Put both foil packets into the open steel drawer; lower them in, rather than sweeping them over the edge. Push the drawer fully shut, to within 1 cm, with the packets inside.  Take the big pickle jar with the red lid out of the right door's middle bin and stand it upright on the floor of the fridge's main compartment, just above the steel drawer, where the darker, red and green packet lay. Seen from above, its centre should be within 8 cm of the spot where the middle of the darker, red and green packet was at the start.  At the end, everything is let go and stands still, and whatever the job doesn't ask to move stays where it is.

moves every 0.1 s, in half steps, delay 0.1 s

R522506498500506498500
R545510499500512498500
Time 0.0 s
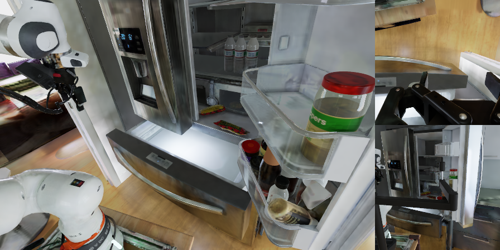C534 R380576409478597510418476552089e386530284

R574516498497518497500
R597518498497524495500
R607520498498528492500
R580516498499522494500
R580516498499522494500
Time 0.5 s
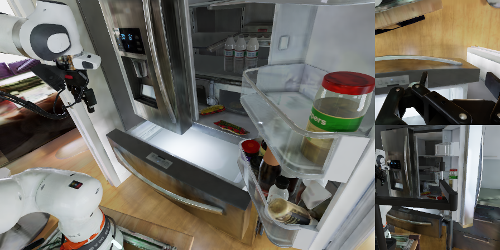C534 R393579408480598510424479561089e384530285

R584518499498524492500
R597520500498526492500
R581516502500522494500
R583516503499522494500
R589518502498524492500
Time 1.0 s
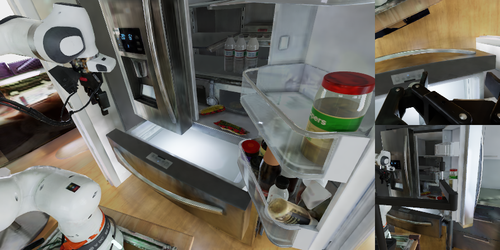C534 R406582407484598510432481570089e382530287

R599520501498528490500
R581516502498522492500
R583518502498522492500
R587518501498524492500
R599520500498528492500
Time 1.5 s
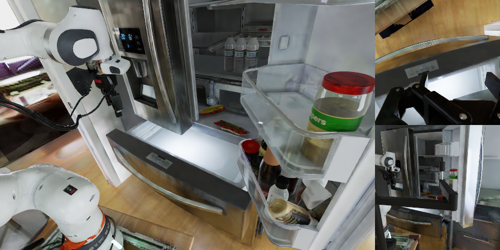C534 R421586407488599510441485579089e380528291

R582516500499524494500
R584518499497524495500
R589518500496524493500
R601520501496528491500
R583514502496522493500
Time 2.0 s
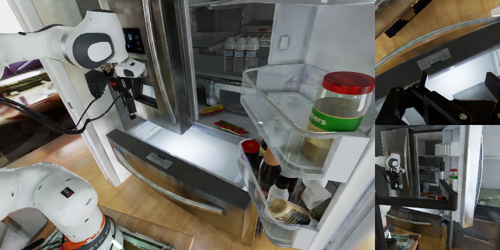C534 R435589407493599510452488587089e380525296

R585514503496524493500
R592512505496524493500
R603512507496528493500
R586506507497522495500
R589508508497524495500
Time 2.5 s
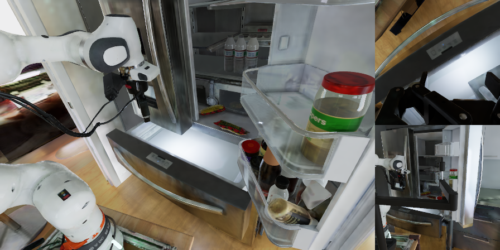C534 R449594407497600509464490593089e382522303

R595510509496526493500
R606514510496528491500
R587510509496522493500
R589512510494522493500
R594514513494526493500
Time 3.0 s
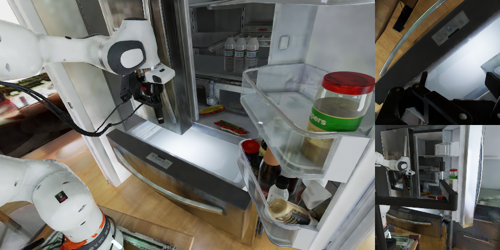C534 R464597408501600508477493597089e386519311

R605516515494528493500
R588512513497522495500
R591514516497524495500
R596514519496526493500
R606518520494530491500
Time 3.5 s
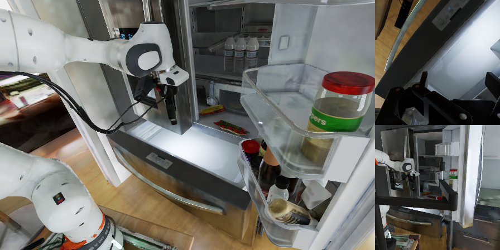C534 R477601409504600505491495599089e392516320

R587514519494524493500
R590516522495524495500
R594518528496526493500
R605520531496528493500
R587516525496522493500
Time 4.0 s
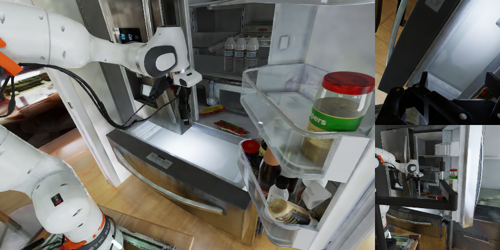C534 R491605413507600502506497600089e401515329

R588520529495524495500
R589522535494526493500
R600524543496530493500
R584520536496524493500
R583524543497524495500
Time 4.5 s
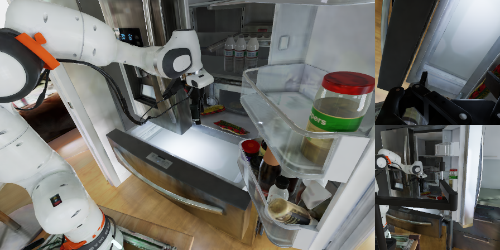C534 R504610418509600499521499598089e411517338

R583524549496526493500
R589526556496530493500
R574520547496524493500
R574524555497524495500
R574526562497524495500
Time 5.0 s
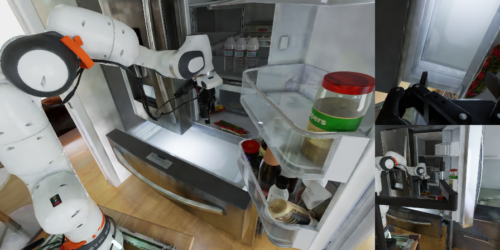C534 R516616425510599496536500593089e422520348

R578530571496528493500
R564524558497522495500
R564526558495524495500
R566524555495524495500
R568520555495526495500
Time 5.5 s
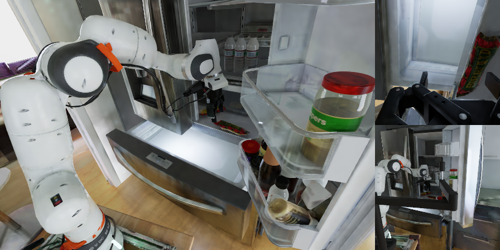C534 R526622436512599495548499587089e432527358

R562520550493524496500
R556516541493520498500
R548512535493518498500
R542506526493514498500
R535502522493512498500
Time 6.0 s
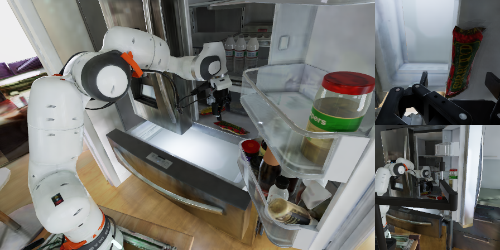C534 R534627444512599493559498581089e439535366

R529500517493510498500
R526498514493510498500
R524498512493510498500
R524500512493510498500
R523498511493508498500
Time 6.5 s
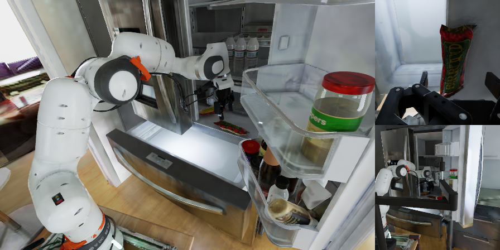C534 R538629447512599492562499578089e443539370

R518498506495506497500
R515494500495504497500
R512492497496504499500
R510490498496504499500
R508490498496504499500
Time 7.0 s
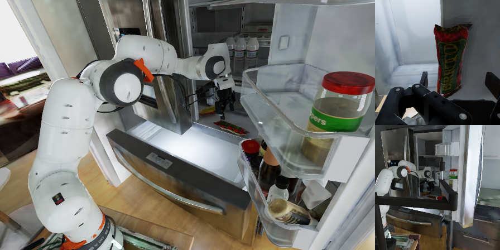C534 R539629449512599491564499577089e444542372

R508494498
R504498499
hold
hold
hold
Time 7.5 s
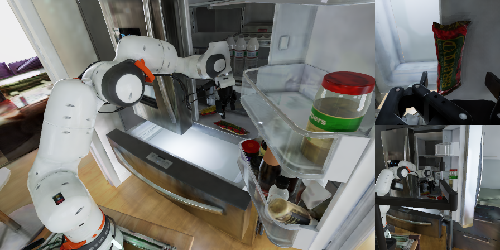C534 R540629449513599489565500576089e444543372

hold
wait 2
R503520497500498500491
R509542494500496500491
R514564490500494498494
R518576491501492498500
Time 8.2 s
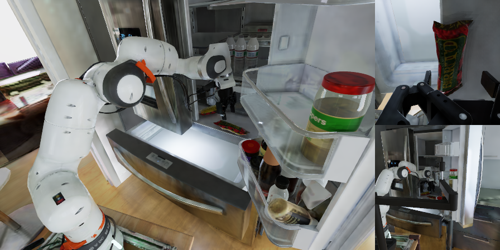C534 R541631448512598488565501576080e445544373

R519574493501492498500
R517564494503490497500
R516550496503490497500
R514540497505490497500
R512532497506492499500
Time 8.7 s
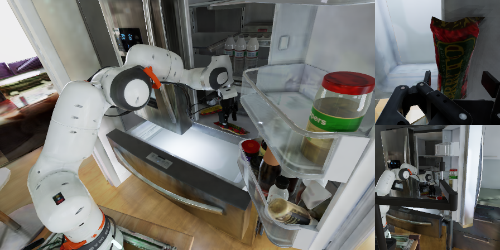C534 R543643447513598486564502577080e448547375

R509526496506492499500
R509524496506492499500
R507524496506492499500
R507524496506492499500
R505522497506492499500
